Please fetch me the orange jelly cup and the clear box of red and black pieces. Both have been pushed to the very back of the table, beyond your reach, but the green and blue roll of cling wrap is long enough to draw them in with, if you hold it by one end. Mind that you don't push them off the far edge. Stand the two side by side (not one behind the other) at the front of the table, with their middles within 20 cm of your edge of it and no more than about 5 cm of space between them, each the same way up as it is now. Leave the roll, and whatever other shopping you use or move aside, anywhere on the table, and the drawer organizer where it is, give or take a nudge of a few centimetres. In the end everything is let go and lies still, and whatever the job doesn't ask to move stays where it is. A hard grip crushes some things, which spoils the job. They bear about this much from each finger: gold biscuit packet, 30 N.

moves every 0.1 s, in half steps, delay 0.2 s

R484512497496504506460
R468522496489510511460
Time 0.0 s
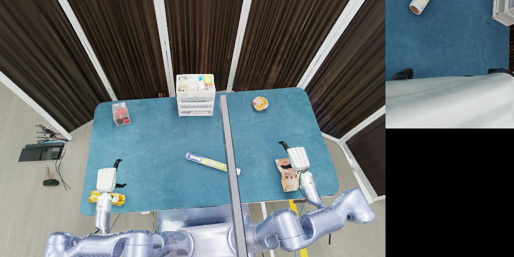C563 R605763345457579543489448585105e630695272 L413764326539578550486451586103e394695250

R450532493483512517488
R444536492481514521500
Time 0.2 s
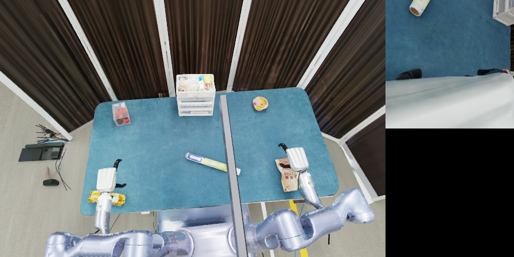C563 R602766344456580542494451587064e630696273 L413764326539578550486451586103e394695250

R456528493487510517500
R456526493487510515500
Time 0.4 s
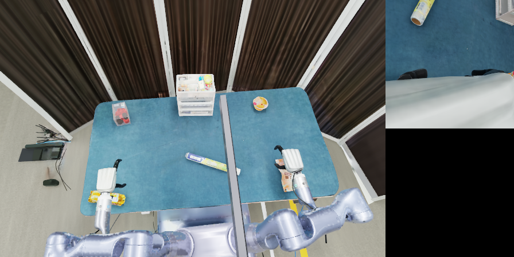C563 R598768344453579539499455589064e630697273 L413764326539578550486451586103e394695250

R446532492483514519500
R450528493485510519500
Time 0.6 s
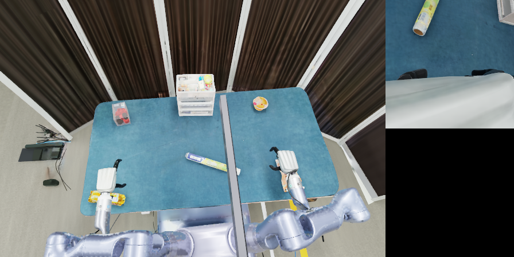C563 R593771343451579537505460591064e629700274 L413764326539578550486451586103e394695250

R452528493485510517500
R446534492483512519500
